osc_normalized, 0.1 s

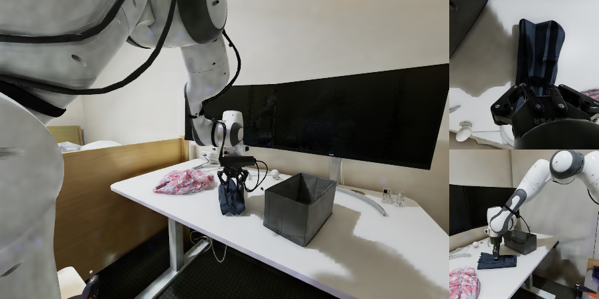R 650 110 45, 5 1 -100, -60 80 -3, 39. Camera 17 -253 374, 82 53 -19, 55 -84 2

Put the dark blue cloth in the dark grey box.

[0.007, 0.002, 0.024, -0.005, -0.007, 0.003, 1.00]
